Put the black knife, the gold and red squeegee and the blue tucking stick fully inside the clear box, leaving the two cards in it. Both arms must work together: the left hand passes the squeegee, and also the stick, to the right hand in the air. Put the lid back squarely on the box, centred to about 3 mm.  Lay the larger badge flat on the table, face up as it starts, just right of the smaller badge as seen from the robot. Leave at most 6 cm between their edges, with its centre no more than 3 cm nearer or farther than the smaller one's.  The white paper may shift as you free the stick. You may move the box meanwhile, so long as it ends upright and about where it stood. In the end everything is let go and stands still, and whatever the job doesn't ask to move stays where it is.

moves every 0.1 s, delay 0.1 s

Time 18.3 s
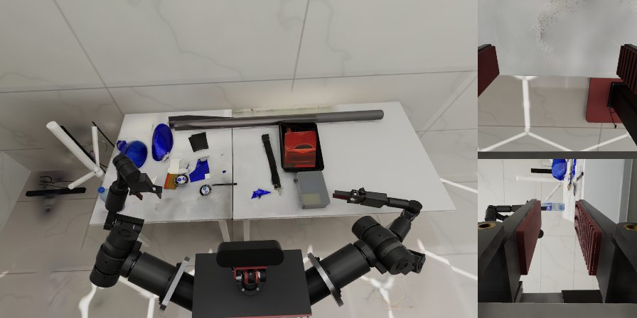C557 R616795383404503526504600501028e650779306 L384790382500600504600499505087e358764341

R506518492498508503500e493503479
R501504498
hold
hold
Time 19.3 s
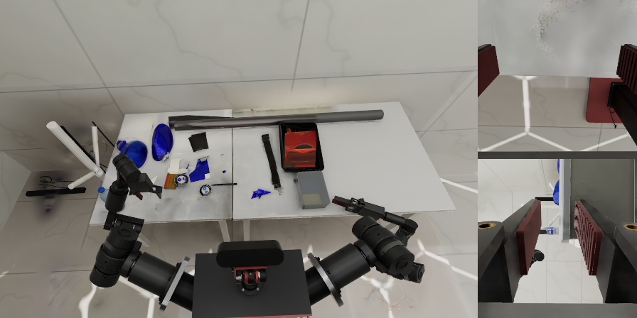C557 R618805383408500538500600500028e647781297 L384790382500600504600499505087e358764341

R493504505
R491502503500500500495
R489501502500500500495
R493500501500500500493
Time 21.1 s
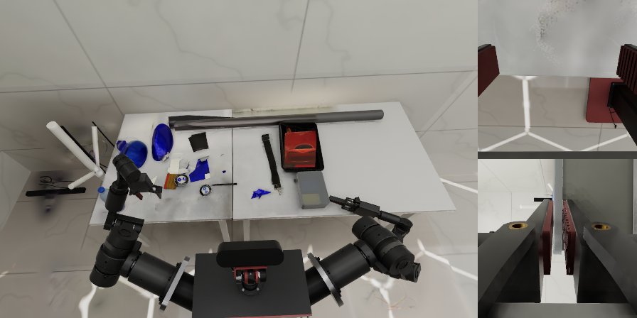C557 R614807385408500538500600500007e645782298 L384790382500600504600499505087e358764341

R501499500501500503500
R502498500502500506500
R503495500501500505500
R505493501500500503500
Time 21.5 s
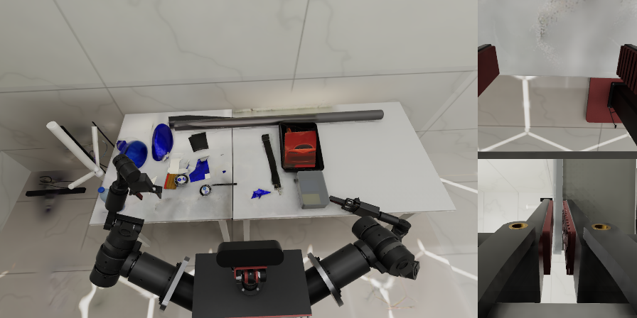C557 R614807385408495538495600501007e645782300 L384790382500600504600499505087e358764341

R511482498501502501500
R517472495501503499500
R518475489501508499500e500498462
R516482486500513500500e491499450
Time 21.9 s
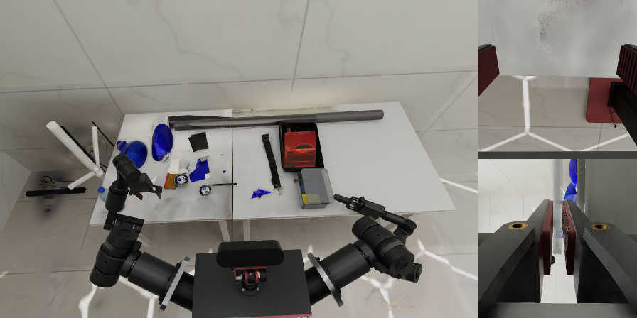C557 R619799384409494541494600501007e646782296 L384790382500600504600499505087e358764341

R509491490500508500500
R503498495
hold
hold
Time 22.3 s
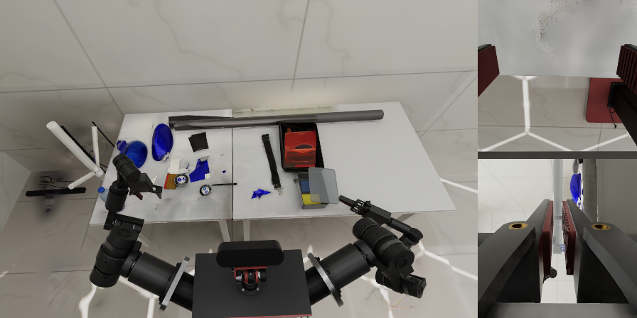C557 R622796381413494550494600501007e644781283 L384790382500600504600499505087e358764341

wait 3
R507502493500503500500e498499490
R524509475499511501500e494495467
R544515455498520501500e488488443
R555515441498525500500e483481432
R554511438497524498500e482478438
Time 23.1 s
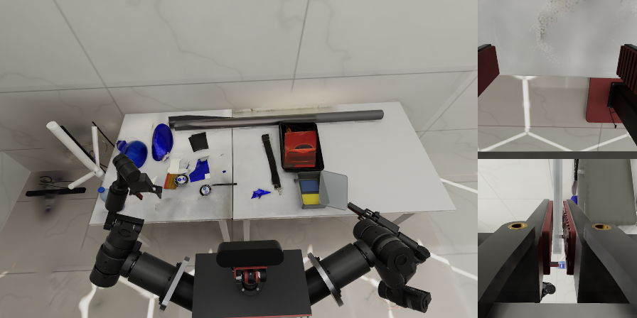C557 R632798372422493562494600503008e642779273 L384790382500600504600499505087e358764341

R538506456497517498500e486483459
R516503480499507499500e494492482
R503500495
hold
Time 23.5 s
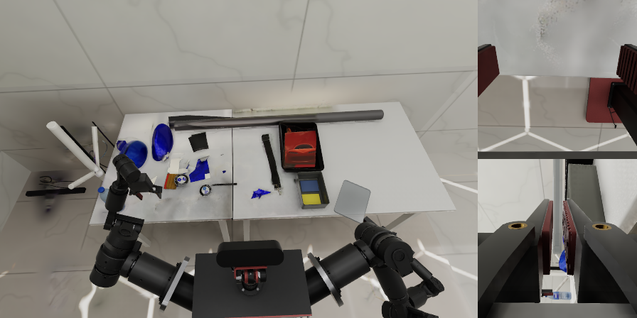C557 R648801355439497580497600502008e637773255 L384790382500600504600499505087e358764341

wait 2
R499506501500501500500
R499512501
R499514501499502500500
R498515501
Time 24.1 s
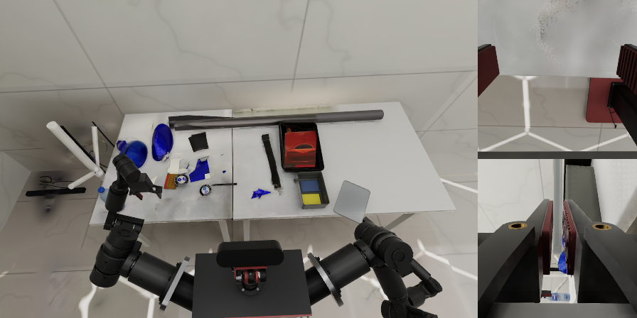C557 R648804355440497580497600502008e637774256 L384790382500600504600499505087e358764341

R498514500500502500500
R499514500
R499513501500501501500e501501502
R499514501500502501500
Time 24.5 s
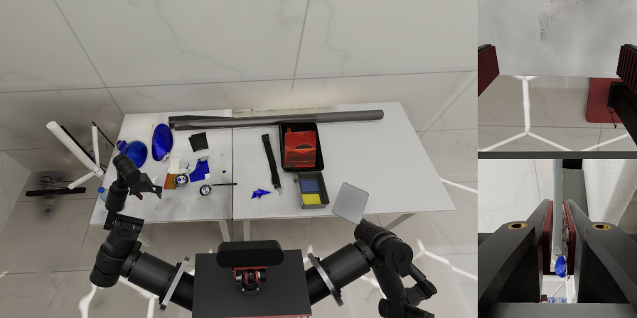C557 R648810355442497582497600502008e635775257 L384790382500600504600499505087e358764341

R498514501
R498514501500502500500
R499514501
R499514501499502500500
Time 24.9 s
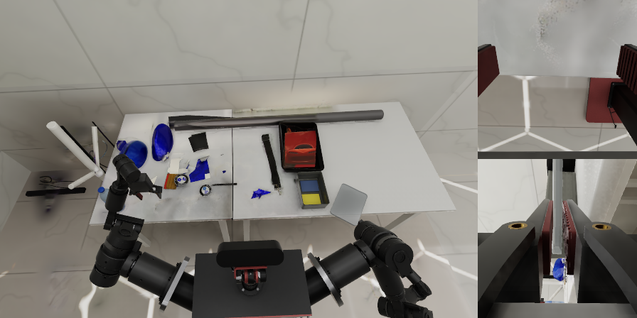C557 R647815356444497583497600502008e635776259 L384790382500600504600499505087e358764341

R499515501
R498513501500502500500
R499511500
R500509500499500499500
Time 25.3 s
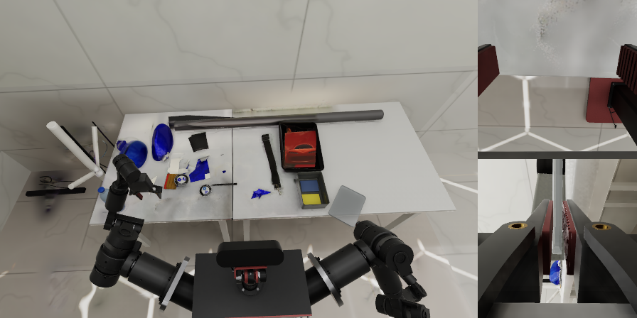C557 R647821356446497584498600502008e635777261 L384790382500600504600499505087e358764341

R500506500499500499523
R500502500500500500523
R500500500500500500517
hold
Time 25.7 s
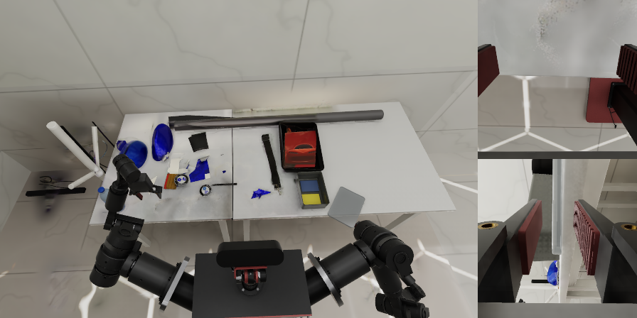C557 R647823356447498585498600501028e635778262 L384790382500600504600499505087e358764341

hold
hold
hold
R502500498
R504500495499500499500
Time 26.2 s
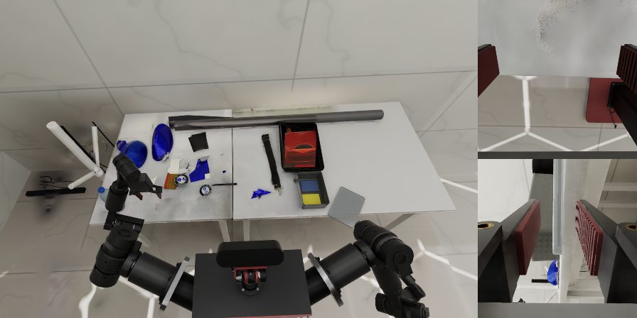C557 R646823356446498584498600501029e635778262 L384790382500600504600499505087e358764341

R505500494
R505500494
R502484493499497500500
R500468490499495501500
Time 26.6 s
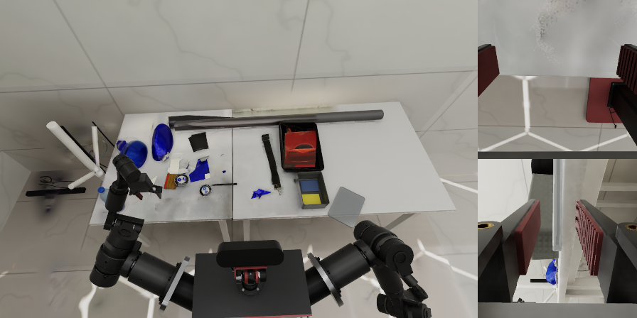C557 R648822354446499584499600500029e636777261 L384790382500600504600499505087e358764341

R483465500500490501500
R466468511500486502500
R459469516500484502500
R458468516500484502500
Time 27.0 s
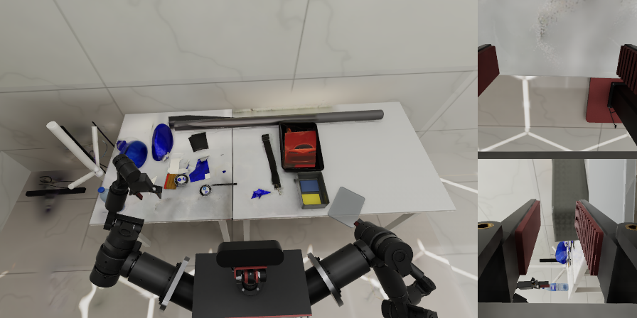C557 R639808355433498575495600498029e638773257 L384790382500600504600499505087e358764341

R459468516499484503505
R459468516499483503505
R459469515500483502505
R459469516500484503500
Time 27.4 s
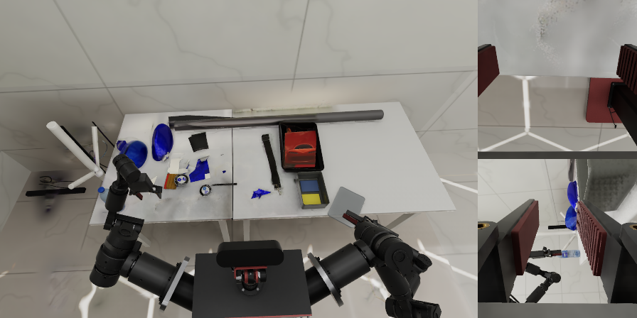C557 R622795361418496557491599494032e642773259 L384790382500600504600499505087e358764341

R460469516500484503500
R460468516500484503500
R476481509501491501500
R493495502
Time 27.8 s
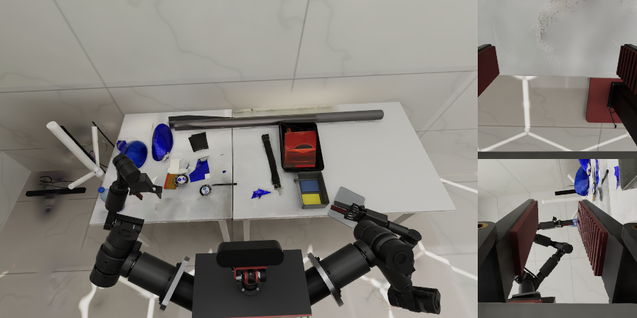C557 R606783367408493538489599491033e647774267 L384790382500600504600499505087e358764341

hold
hold
R495500502500498500500e500502505
R483500507501495500500e500506516
R467499514504490500500e500511530
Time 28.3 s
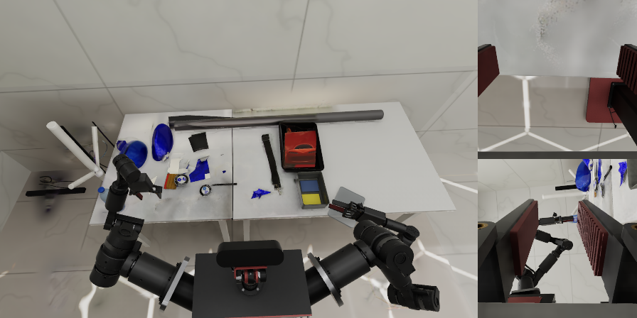C557 R604782368407493535489599491033e647776271 L384790382500600504600499505087e358764341

R453497519506485499500e499515546
R442494522508481498500e497516560
R434490523510478496500e495513571
R432487522512477494500e492507578
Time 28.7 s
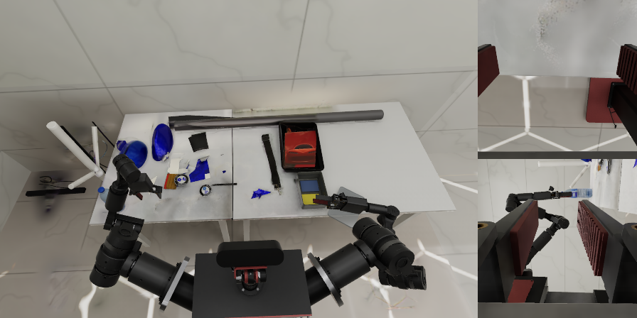C557 R586782373402492516492600497033e646780286 L384790382500600504600499505087e358764341

R434485521514477491500e490500582
R438482520516477489500e487492585
R445480519518479488500e485484583
R455481518518482487500e485478575
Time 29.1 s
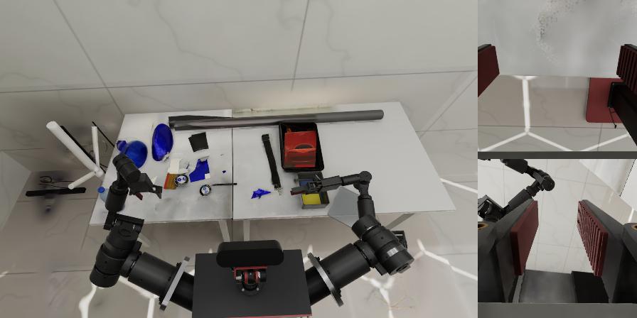C557 R556775382402507479503598518033e641780322 L384790382500600504600499505087e358764341

R464481519517485487500e485473568
R473483518515488487500e487471557
R480483517514491489500e488472546
R486486513511494492500e491478533
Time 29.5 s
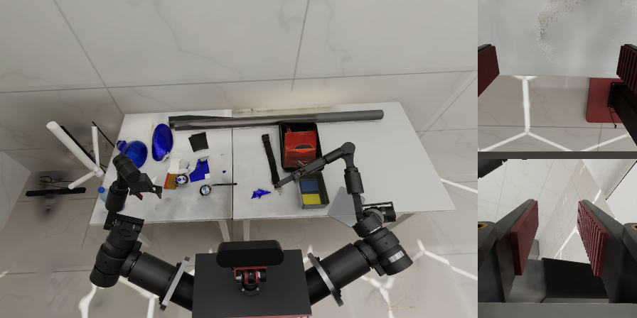C557 R542769388412531464514590542033e635770347 L384790382500600504600499505087e358764341

R492491508506496496500e495486519
R497496503502498498500e498494508
hold
hold
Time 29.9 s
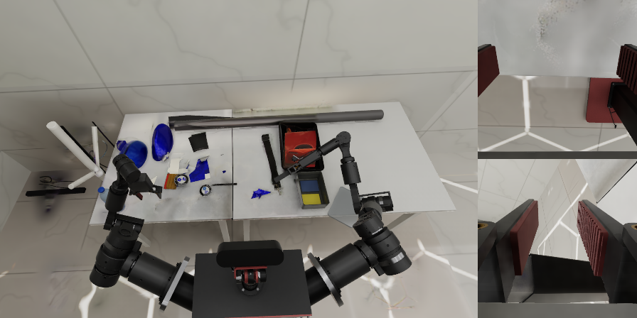C557 R539766391416539463517585550033e632764356 L384790382500600504600499505087e358764341

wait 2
R495502503e497501500
R481508512502501501500e488500505
R462517521504501500500e476498511
R443526526505499498500e463494518
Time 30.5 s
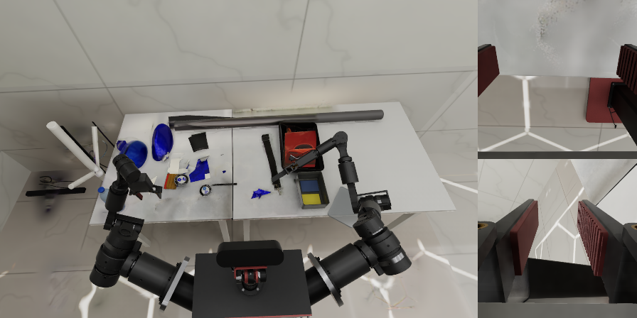C557 R536767393415539464517584551033e630764356 L384790382500600504600499505087e358764341

R428535526508497496500e453489522
R419545522511495492500e446484522
R417554514515492488500e441478522
R422560508520488485500e438473519
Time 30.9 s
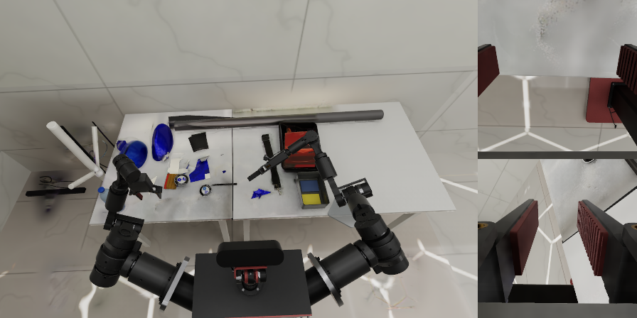C557 R504786404421552467521573565033e609758365 L384790382500600504600499505087e358764341

R433559506525485483500e438467515
R448556509529483481500e442464510
R465548515530482480500e447463506
R479536521529482481500e453464502
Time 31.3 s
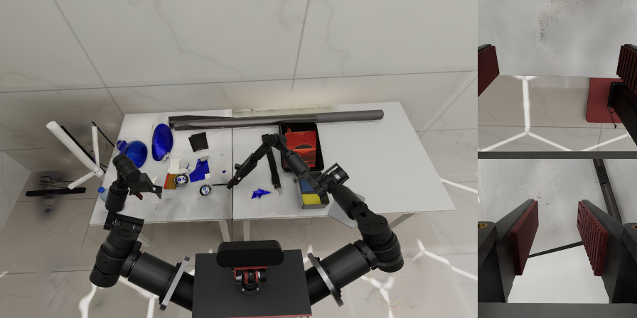C557 R479811408444580478517537591033e585746370 L384790382500600504600499505087e358764341

R488522525526484484500e462469500
R495512523520487488500e473476498
R498505515512492493500e484486498
R498501505505497497500e494494499
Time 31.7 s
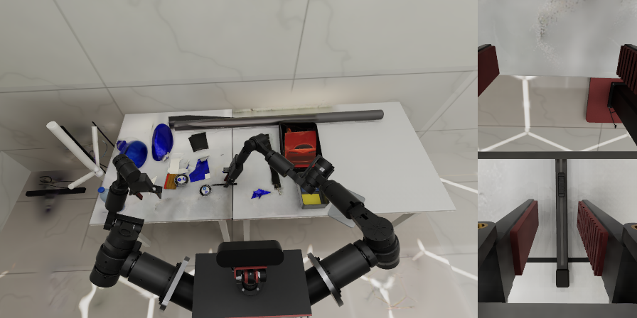C557 R474820417464593498500503600033e571734370 L384790382500600504600499505087e358764341

hold
hold
hold
hold
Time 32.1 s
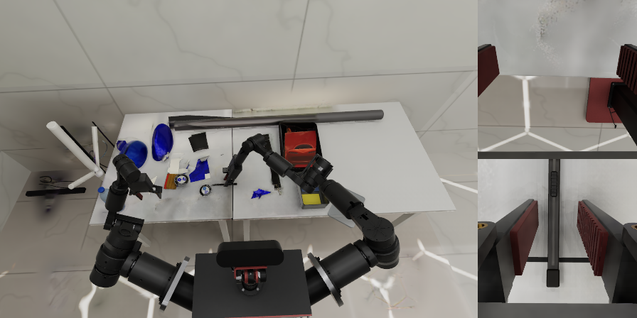C557 R474820418466594500498499600033e570733370 L384790382500600504600499505087e358764341

R501500500
R502501499
R502502499
R502501499500501500500
R502501499
R502501499
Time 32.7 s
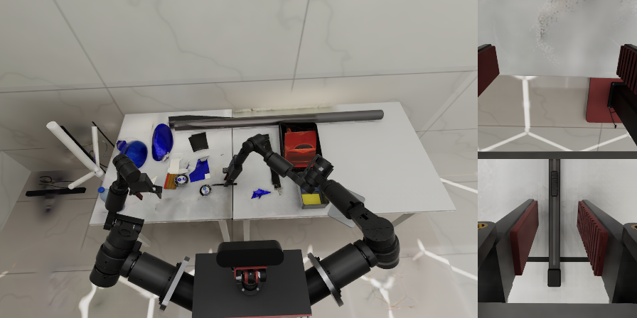C557 R474820418465594501499499600033e570734370 L384790382500600504600499505087e358764341

R502501499
R502501499
R501502499
R500502500
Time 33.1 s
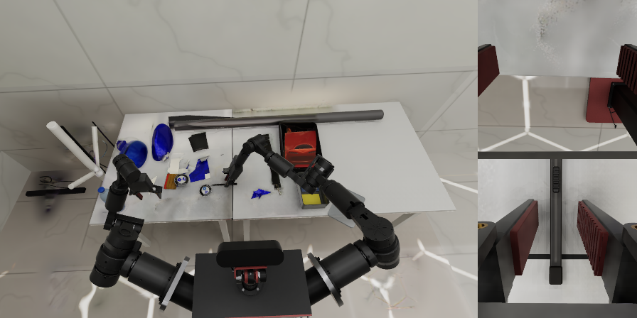C557 R475821417465594501499499600033e571735370 L384790382500600504600499505087e358764341

R500502500
R500502500
R500502500
R500503500
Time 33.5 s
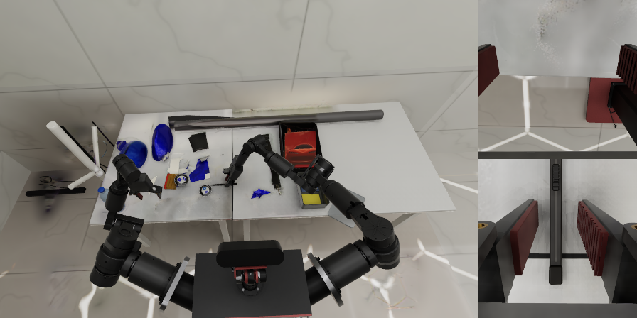C557 R475821418465594501499499600033e572735370 L384790382500600504600499505087e358764341

R500503500
hold
R500501499
R500502499
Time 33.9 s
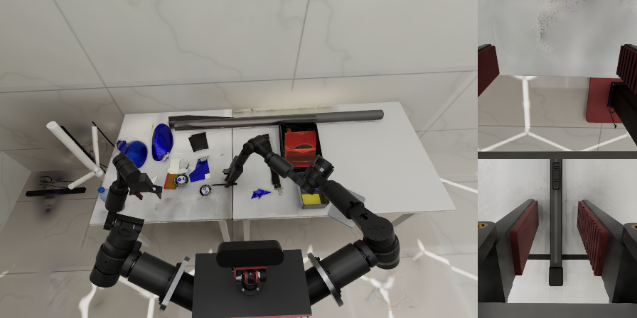C557 R475822417465594500499499600033e571735370 L384790382500600504600499505087e358764341

R500503500
R500502500
R500502500
R500500500
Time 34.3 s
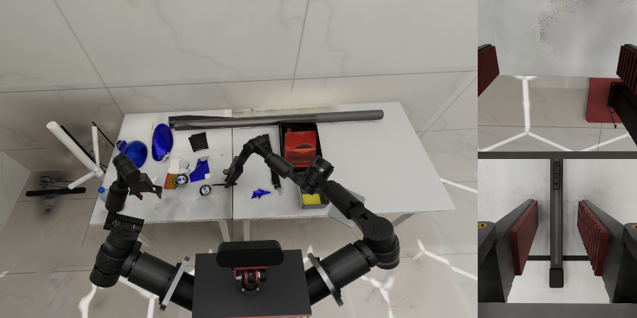C557 R475823417465594500499499600033e571735370 L384790382500600504600499505087e358764341

R500500500
hold
R501500500
R501499500
hold
R500500499500500500494
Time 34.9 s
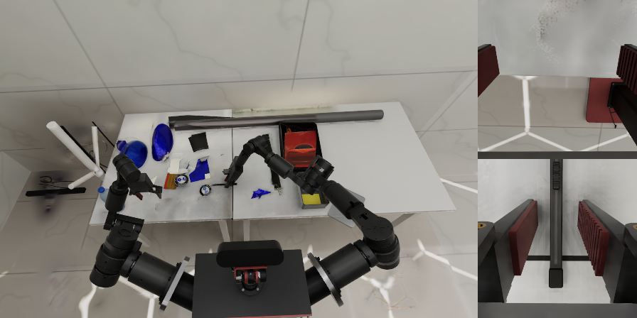C557 R475823418465594501499499600033e571736370 L384790382500600504600499505087e358764341

R500500499500500500494
R500500500500500500488
R500500500500500500488
R500500500500500500488
